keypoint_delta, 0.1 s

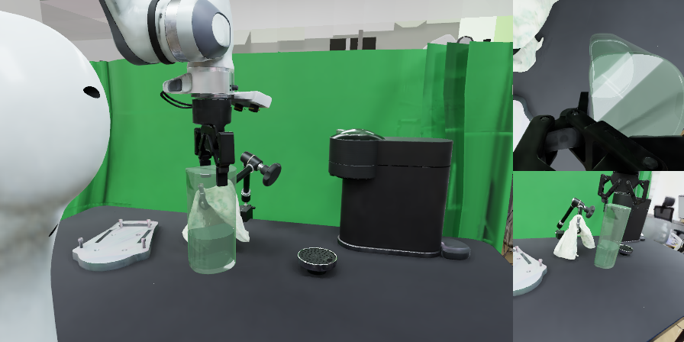R -86 158 668, 0 100 0, 49 1 -87, 78. Camera 388, 0 20 98, 100 0 0

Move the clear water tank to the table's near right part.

R506501501520501464479500532
